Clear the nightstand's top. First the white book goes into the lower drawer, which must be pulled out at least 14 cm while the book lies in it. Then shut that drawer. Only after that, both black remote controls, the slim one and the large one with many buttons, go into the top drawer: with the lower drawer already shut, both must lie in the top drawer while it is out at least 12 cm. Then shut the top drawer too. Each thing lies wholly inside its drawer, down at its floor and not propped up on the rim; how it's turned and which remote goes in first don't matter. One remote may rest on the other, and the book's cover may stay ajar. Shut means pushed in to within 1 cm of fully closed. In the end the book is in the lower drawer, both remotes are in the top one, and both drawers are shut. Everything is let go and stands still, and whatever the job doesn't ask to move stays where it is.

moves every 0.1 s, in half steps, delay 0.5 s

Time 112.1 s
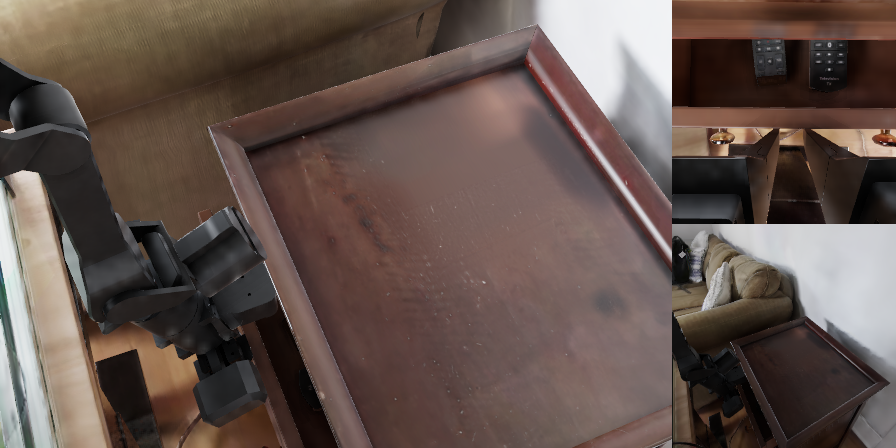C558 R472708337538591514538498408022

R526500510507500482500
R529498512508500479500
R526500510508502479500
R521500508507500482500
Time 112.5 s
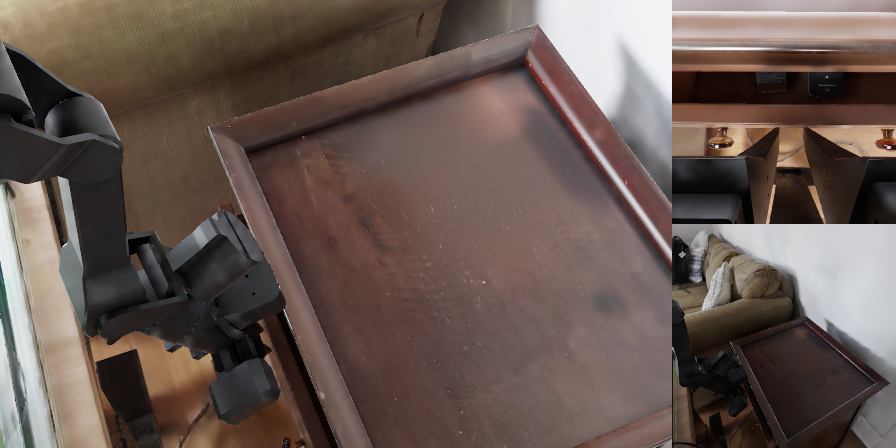C558 R477709339548585519538499408022

R518498505506500484500
R515498504507500486500
R512500503507500486500
R512500503506500484500
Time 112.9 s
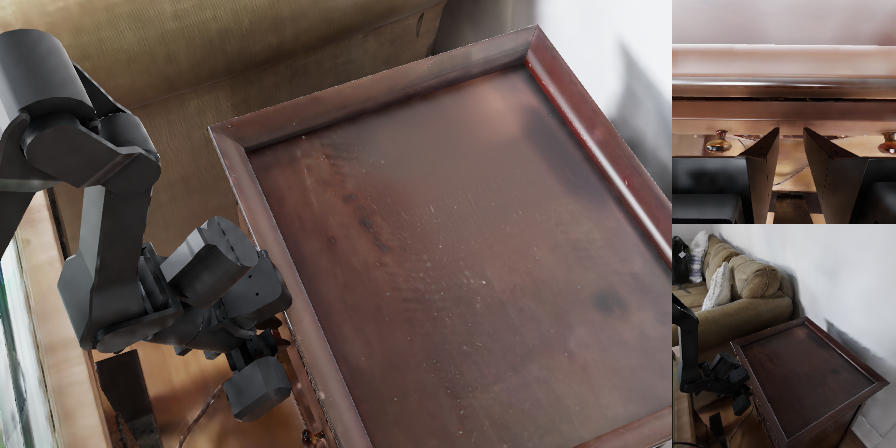C558 R483709341559577523538499408022

R514500503506502484500
R512498502503502492500
R504500500
R492496497497500508510
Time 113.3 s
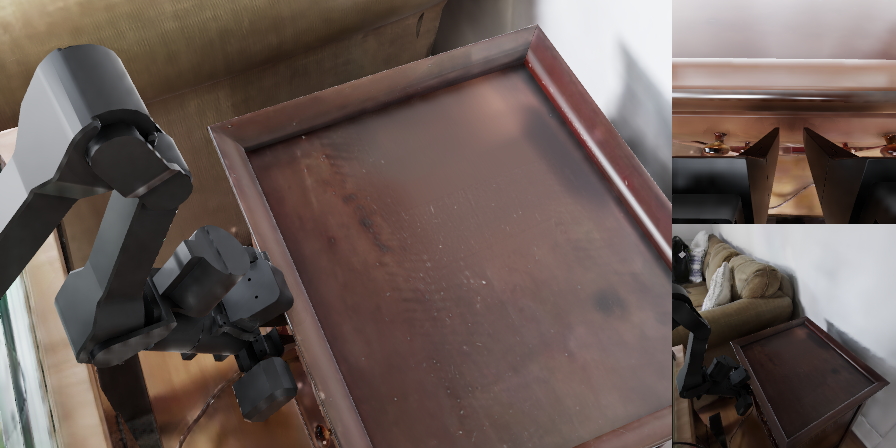C558 R485709342567569527538499408022

R481494491492500517510
R476494489490500522506
R471496488491500524511
R471494488491500525512
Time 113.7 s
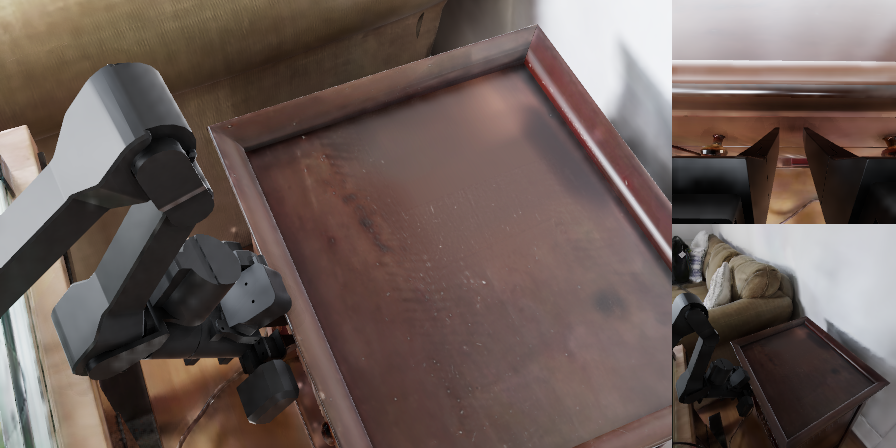C558 R487709342570565528538499407024

R473496488491500524505
R476490489491500519514
R482480493496500515517
R482476495495500513507
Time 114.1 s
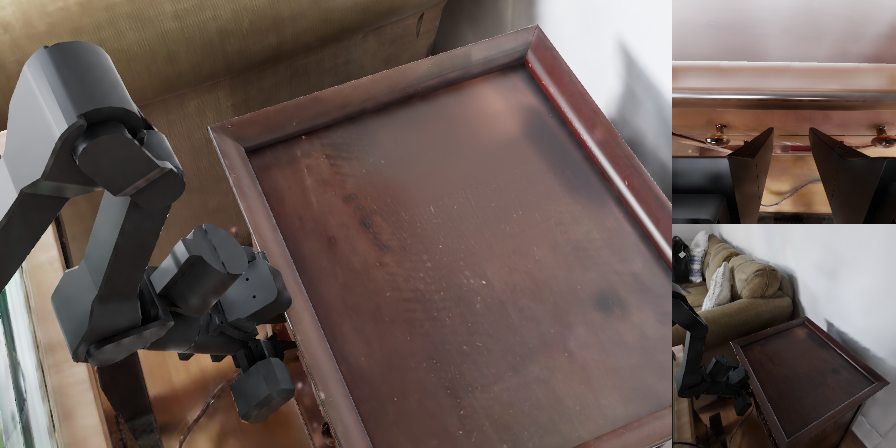C558 R483707340562575524538498407039

R482478495495500513500
R482480493495500513521
R483478492495500513520
R483478492495500513509
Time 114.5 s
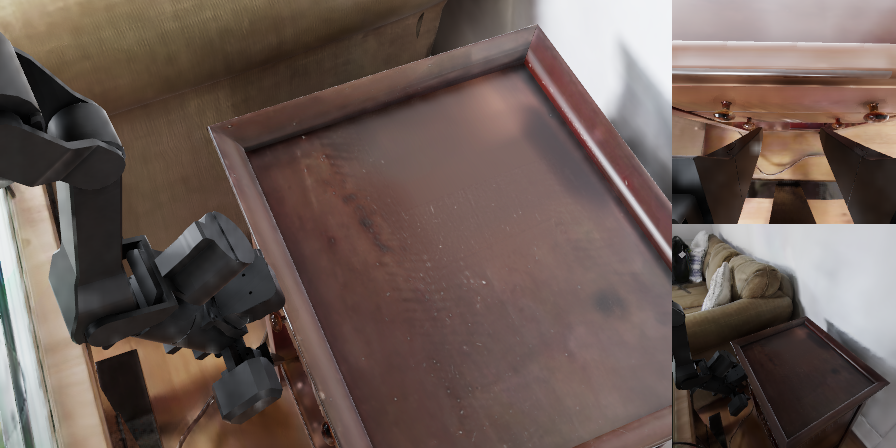C558 R477705338551584519538498408062

R482478493495500513500
R484478494495500513500
R490486498499500507500
R497494499
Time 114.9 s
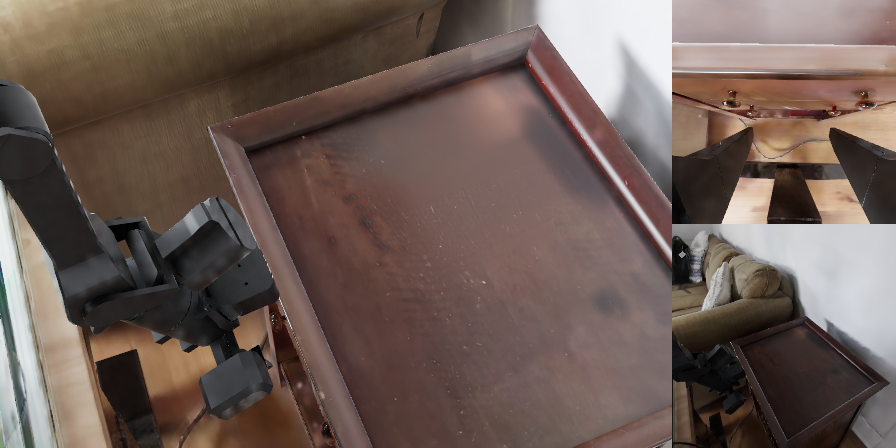C558 R473700336542590515538498408081

hold
hold
hold
hold
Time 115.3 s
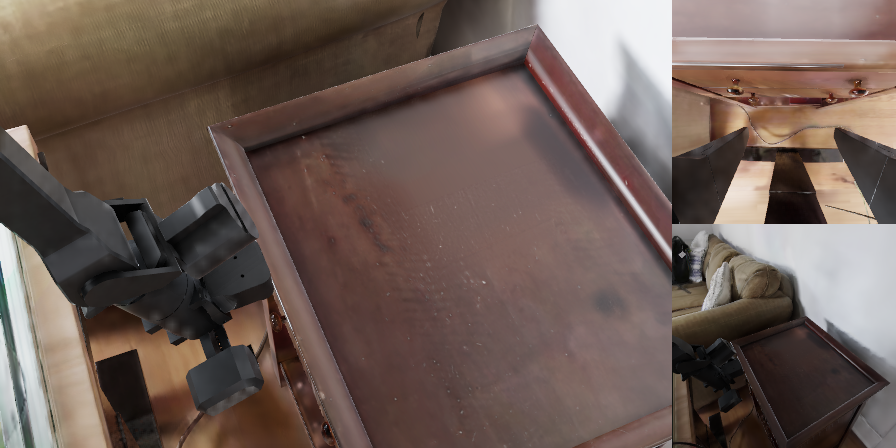C558 R471697335535593513539498408079

hold
hold
hold
hold
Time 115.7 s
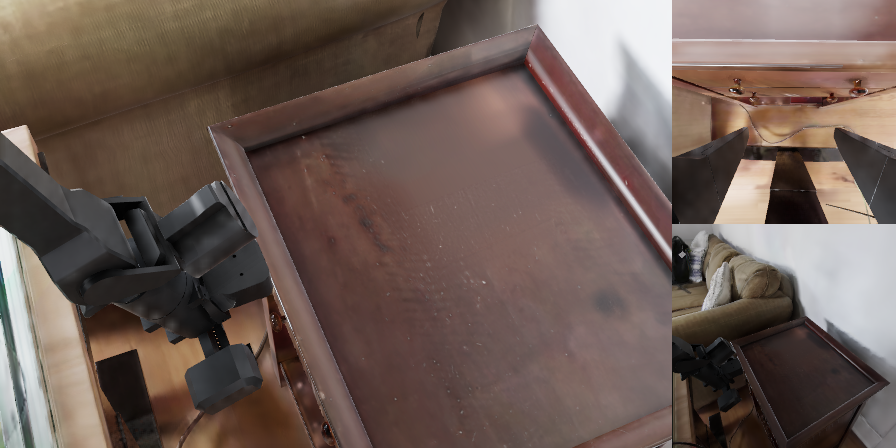C558 R471696335536592513539498408079

hold
hold
hold
hold
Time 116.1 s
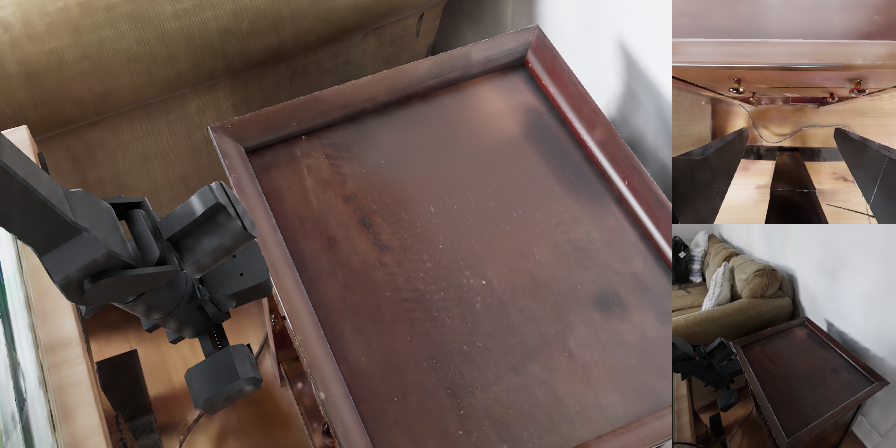C558 R471696335536592513539499408079

hold
hold
hold
hold
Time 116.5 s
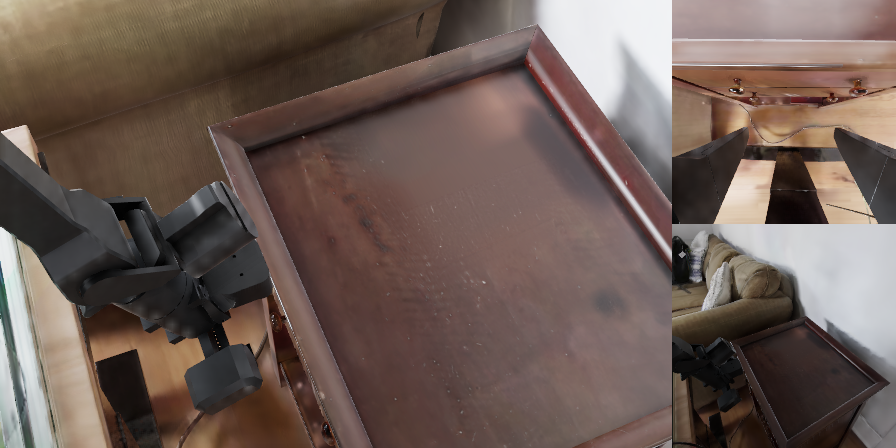C558 R471696335536592514539499408079

done
